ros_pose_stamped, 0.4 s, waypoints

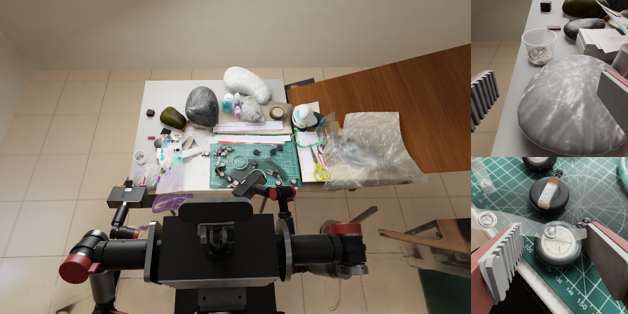R 383 -66 17, 48 49 -73, 71 -71 0, 42. L 388 397 82, 92 -2 -40, -2 -100 0, 70. Camera -135 -26 1236, 48 -3 -88, -3 -100 2
right_pose: {position: {x: 0.3830, y: -0.0658, z: 0.0166}, orientation: {x: -0.860, y: -0.356, z: -0.337, w: 0.142}}
right_gripper: {position: 0.0423}
left_pose: {position: {x: 0.3875, y: 0.3971, z: 0.0817}, orientation: {x: 0.837, y: -0.011, z: 0.548, w: 0.005}}
left_gripper: {position: 0.0700}

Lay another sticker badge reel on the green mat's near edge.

right_pose: {position: {x: 0.4012, y: -0.0530, z: 0.0527}, orientation: {x: -0.831, y: -0.432, z: -0.307, w: 0.170}}
right_gripper: {position: 0.0411}
left_pose: {position: {x: 0.3877, y: 0.3969, z: 0.0817}, orientation: {x: 0.836, y: -0.011, z: 0.548, w: 0.005}}
